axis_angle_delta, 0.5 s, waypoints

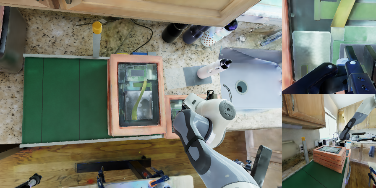R 466 -234 53, 0 0 -100, -100 -1 0, 13. Camera 452 199 934, 13 -25 -96, -4 -97 24

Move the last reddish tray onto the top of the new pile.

position: 8.1 -7.7 2.0; rotation: 0.38 0.15 -0.91 0.3; gripper: 5.4
